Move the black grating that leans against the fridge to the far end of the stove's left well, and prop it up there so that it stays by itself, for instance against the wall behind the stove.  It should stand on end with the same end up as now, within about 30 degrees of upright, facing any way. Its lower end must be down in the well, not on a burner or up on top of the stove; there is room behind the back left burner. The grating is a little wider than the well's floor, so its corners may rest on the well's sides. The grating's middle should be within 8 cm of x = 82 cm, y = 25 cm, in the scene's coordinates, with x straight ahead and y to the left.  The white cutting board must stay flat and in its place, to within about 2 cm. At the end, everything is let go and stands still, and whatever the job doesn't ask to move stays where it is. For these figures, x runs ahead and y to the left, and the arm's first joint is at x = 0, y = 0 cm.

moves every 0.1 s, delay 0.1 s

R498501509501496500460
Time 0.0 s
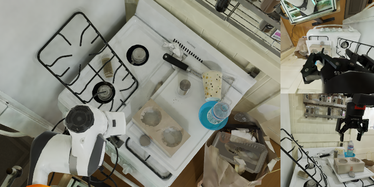C576 R470795294511599506427504568088e446725171

R497501518501492501460
R495502533502486501460
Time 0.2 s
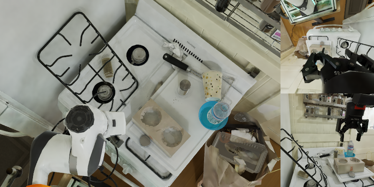C576 R470795294510599506426504567080e446725171

R493502544502481502460
R493502542502483502468
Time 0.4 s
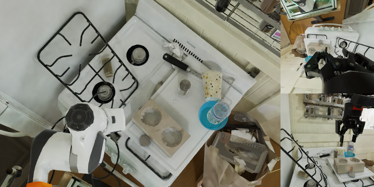C576 R469795298510599508422503562061e448724173

R493503545502481502478
R492503548502479502487
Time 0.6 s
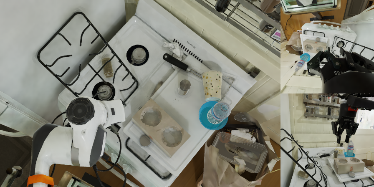C576 R468796304508599510417501555042e450721177

R494501539502482501500
R494501541502480502500
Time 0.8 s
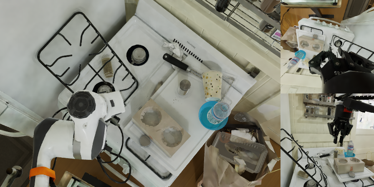C576 R466797310506599512412500547033e452719182

R495502544502478502500
R494502548503475502500
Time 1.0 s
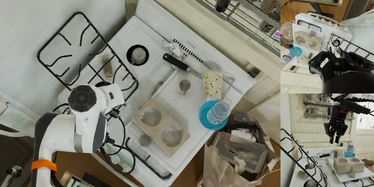C576 R465797315504599513408499539033e454717186

R494504550503473502500
R493505549504472502500
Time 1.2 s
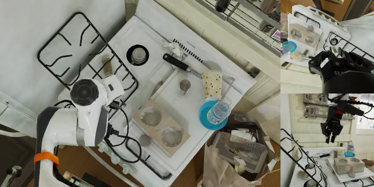C576 R464798321501599515404497527033e456715191

R493505548504472502500
R493505545504472502500
